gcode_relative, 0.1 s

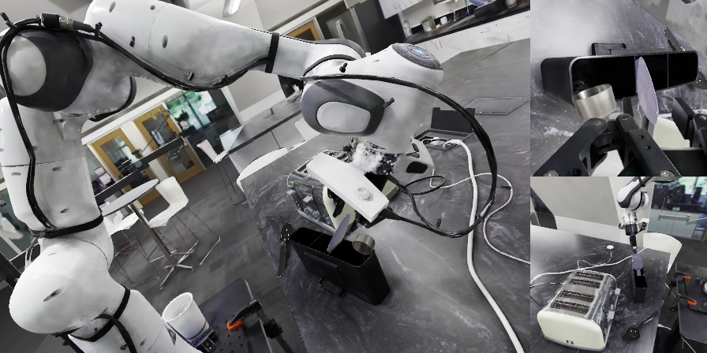R 481 -33 186, -34 54 -77, -15 78 61, 43. Camera 304 -536 522, 14 94 -30, 84 -27 -47

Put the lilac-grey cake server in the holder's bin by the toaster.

G91 G1 X0.4 Y-0.1 Z-0.1 A0.0 B0.0 C0.0 S41.9
